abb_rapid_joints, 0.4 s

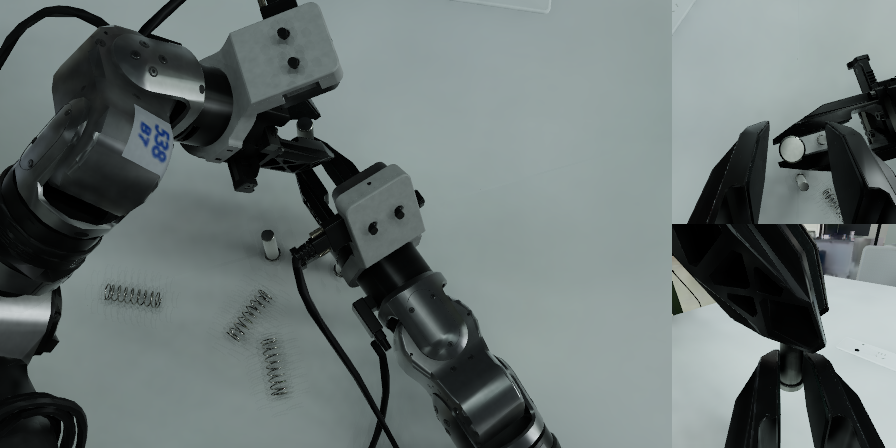R joints -33 -8 31 -11 21 20 -2, 335 72 169, 73 68 -2, 68 -73 -1, 12. L joints -78 49 -29 -5 -16 82 -65, 336 66 203, 29 -58 -76, -89 -46 1, 31. Camera 104 10 705, 32 5 -95, 17 -99 0
T_ROB_R: MoveAbsJ [-33.1,-7.9,31.4,-11.1,20.6,19.6,-1.9], vmax, fine, tool0;
T_ROB_R: g_MoveTo 11.6;
T_ROB_L: MoveAbsJ [-78.4,49.0,-29.0,-4.9,-16.4,81.6,-64.8], vmax, fine, tool0;
T_ROB_L: g_MoveTo 30.8;

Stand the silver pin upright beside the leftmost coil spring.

T_ROB_R: MoveAbsJ [-33.0,-7.9,31.4,-11.2,20.4,19.9,-2.5], vmax, fine, tool0;
T_ROB_R: g_MoveTo 0.0;
T_ROB_L: MoveAbsJ [-78.6,49.2,-29.2,-4.3,-16.0,81.6,-65.2], vmax, fine, tool0;
T_ROB_L: g_MoveTo 32.3;
